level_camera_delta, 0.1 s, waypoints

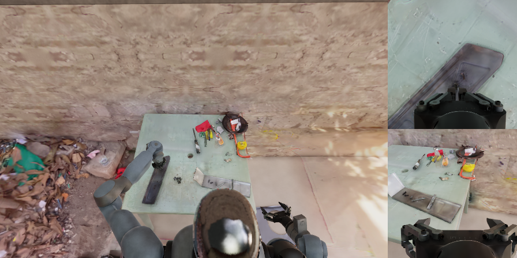R 386 1080 372, -22 59 78, 97 4 24, 103. L -238 1239 673, -2 99 12, 84 -5 55, 6. Camera 1256, -1 77 64, 100 1 0

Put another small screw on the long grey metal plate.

L498493500500500500503
